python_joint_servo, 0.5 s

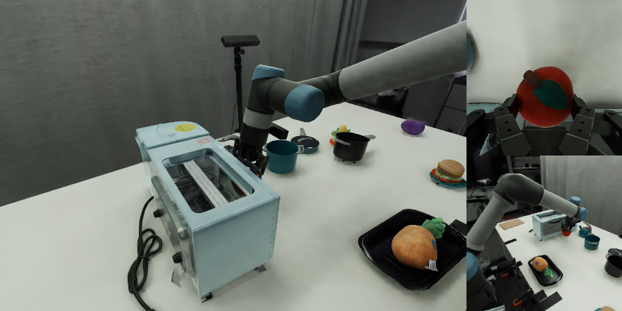R joints -180 -44 72 -119 -75 95, 757 197 89, 1 26 -97, -100 9 1, 62. Camera 280 555 508, 71 -48 -51, -57 -82 -2
arm.servo_j([-3.143, -0.763, 1.249, -2.070, -1.309, 1.659])
arm.gripper.move(0.062)

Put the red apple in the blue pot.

arm.servo_j([-3.162, -0.793, 1.229, -2.026, -1.308, 1.641])
arm.gripper.move(0.022)
